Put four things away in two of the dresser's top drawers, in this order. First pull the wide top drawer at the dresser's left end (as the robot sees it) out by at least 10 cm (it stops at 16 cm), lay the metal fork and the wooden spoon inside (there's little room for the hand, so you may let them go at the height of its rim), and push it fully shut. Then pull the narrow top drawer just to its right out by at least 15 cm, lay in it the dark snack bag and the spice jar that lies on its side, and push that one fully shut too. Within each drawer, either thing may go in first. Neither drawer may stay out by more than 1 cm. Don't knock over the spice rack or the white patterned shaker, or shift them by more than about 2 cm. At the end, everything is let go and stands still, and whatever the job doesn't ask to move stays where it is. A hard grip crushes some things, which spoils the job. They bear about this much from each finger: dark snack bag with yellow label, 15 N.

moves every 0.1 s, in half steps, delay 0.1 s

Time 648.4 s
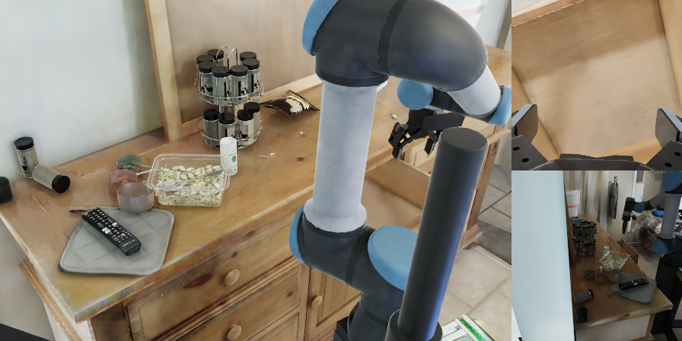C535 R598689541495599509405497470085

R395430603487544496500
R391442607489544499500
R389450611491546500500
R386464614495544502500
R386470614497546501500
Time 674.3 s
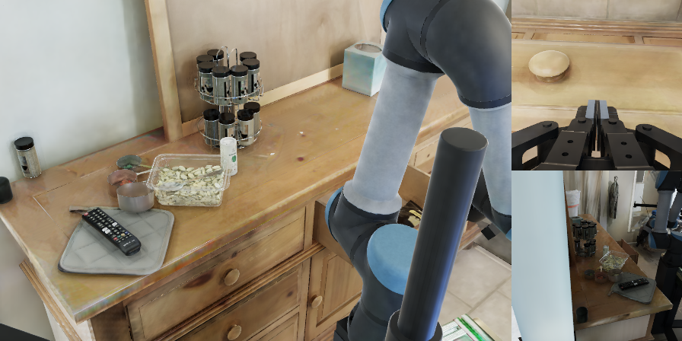C535 R615728507468586539424500435001

R489592510517500515499
R486564520507500508499
R487550523
R489524523
R486508520
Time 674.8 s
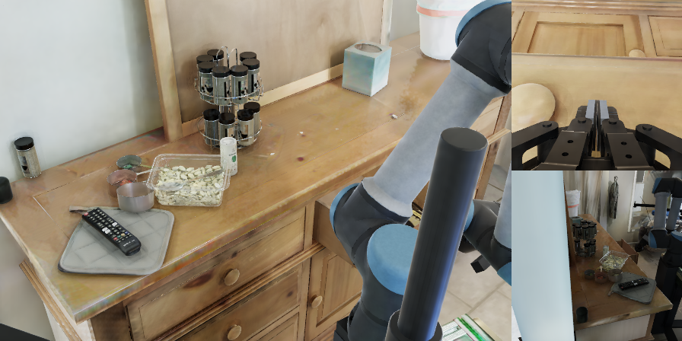C535 R613745510460579546424500435001

R484498519
R484498519
R480500524
R474498527
R467500537
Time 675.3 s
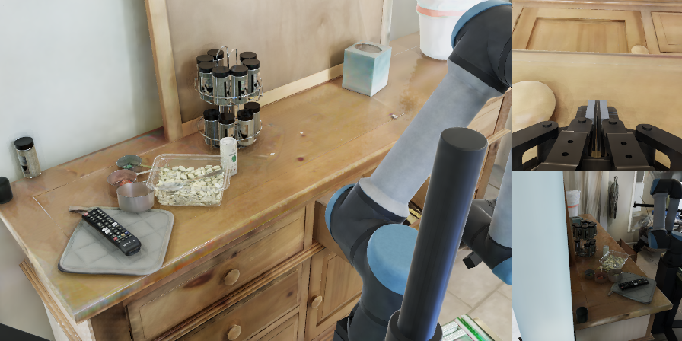C535 R609746515460579546424500435001

R462498542
R453500553
R445498560
R439500566
R441498567
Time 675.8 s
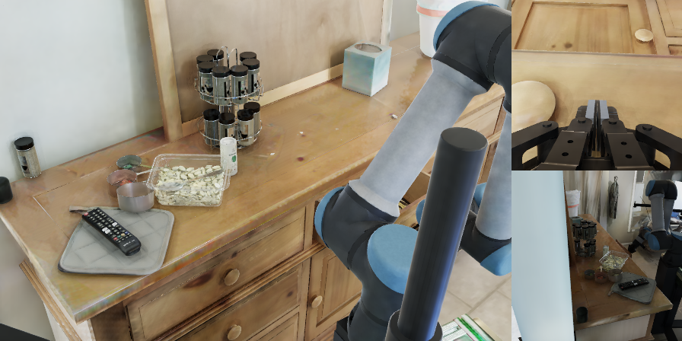C535 R600746526460579547424500435001

R441500567
R442498565
R442500565
R442498565
R441500567
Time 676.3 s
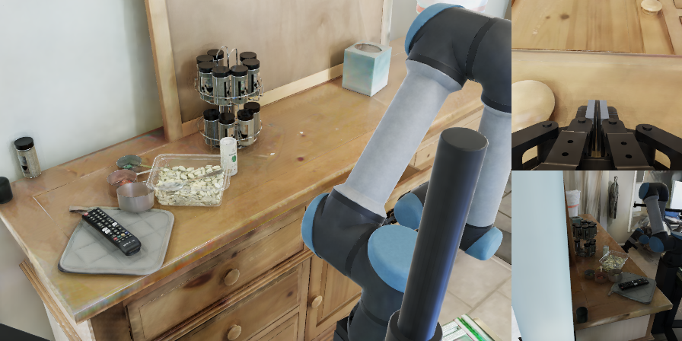C535 R587746541460579547424500435001

R442500565
R448500557
R456500550
R466500539
R471500533
